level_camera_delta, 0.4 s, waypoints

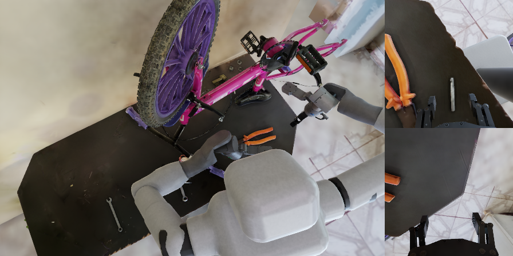R 414 1139 412, 1 99 11, 72 -9 68, 72. L 191 1174 236, 45 89 -5, -5 -2 -100, 56. Camera 1221, -3 95 31, 100 3 0

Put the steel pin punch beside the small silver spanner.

R500500500500500500501 L502505500503506505499
